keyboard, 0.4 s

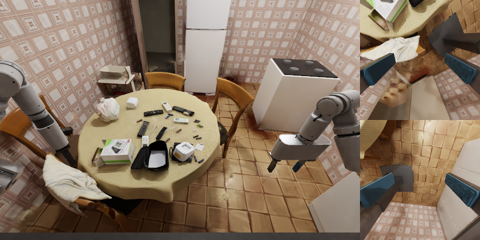R 424 581 347, 1 100 -2, 100 -1 0, 94. L -424 483 349, 2 100 -7, 76 -6 -65, 94. Base. Camera 879, 0 66 75, 100 0 0

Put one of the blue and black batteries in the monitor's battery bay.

B 17 -10 1.1
